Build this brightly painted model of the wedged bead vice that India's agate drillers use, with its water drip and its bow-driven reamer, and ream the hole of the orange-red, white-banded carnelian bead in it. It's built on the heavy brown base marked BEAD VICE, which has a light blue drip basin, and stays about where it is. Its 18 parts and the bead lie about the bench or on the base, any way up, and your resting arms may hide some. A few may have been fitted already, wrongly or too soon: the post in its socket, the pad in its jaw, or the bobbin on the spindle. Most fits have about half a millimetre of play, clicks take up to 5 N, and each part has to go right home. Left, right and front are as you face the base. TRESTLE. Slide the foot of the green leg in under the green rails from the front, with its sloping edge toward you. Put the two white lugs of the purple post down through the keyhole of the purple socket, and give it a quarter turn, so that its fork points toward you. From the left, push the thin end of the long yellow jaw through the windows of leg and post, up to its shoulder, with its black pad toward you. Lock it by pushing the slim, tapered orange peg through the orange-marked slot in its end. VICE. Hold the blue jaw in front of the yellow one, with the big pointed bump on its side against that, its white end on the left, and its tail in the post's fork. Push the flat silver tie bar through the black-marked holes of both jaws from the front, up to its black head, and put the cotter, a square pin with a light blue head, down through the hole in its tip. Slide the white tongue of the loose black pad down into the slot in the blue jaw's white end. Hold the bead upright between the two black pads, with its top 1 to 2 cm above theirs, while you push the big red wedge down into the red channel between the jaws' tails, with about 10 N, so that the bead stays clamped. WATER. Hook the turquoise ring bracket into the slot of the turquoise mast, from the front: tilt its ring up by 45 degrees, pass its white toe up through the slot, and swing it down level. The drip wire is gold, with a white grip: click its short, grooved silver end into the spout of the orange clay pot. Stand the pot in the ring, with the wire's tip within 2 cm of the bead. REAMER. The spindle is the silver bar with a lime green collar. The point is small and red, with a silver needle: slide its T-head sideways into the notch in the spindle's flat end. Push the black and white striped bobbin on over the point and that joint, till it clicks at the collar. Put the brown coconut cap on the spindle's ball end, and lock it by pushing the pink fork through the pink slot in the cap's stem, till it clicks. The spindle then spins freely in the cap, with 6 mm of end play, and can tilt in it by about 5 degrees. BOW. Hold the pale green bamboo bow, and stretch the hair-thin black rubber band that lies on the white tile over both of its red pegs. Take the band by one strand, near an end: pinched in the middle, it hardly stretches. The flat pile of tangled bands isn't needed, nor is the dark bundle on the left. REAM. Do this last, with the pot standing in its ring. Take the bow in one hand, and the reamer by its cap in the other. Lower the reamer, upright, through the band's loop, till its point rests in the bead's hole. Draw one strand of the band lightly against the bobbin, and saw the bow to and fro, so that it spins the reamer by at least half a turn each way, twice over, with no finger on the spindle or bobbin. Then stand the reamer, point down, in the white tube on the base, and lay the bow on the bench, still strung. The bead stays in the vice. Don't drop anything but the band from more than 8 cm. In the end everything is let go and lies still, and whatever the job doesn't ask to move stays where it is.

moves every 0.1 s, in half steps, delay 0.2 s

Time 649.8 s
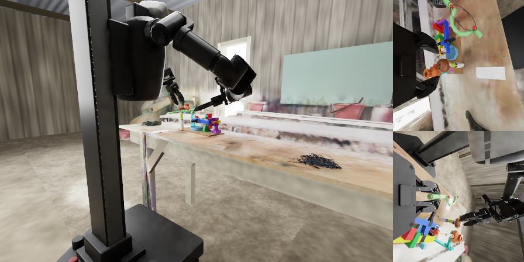C510 R498524554412541525526495596015e535480457 L472519605539588528442500581075e367444603

R511504492
hold
hold
hold
